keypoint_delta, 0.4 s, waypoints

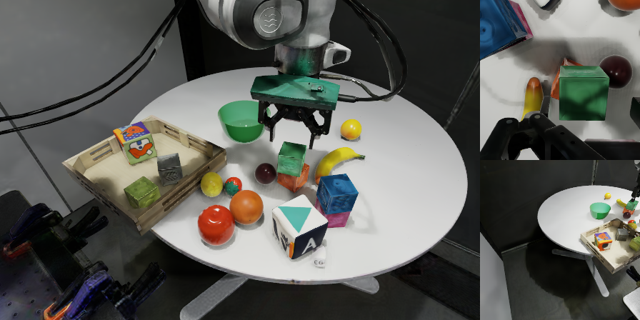R 103 357 476, 1 100 1, -93 1 36, 81. Camera 487, -2 65 76, 100 3 0

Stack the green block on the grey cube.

R508504504492501498500499494
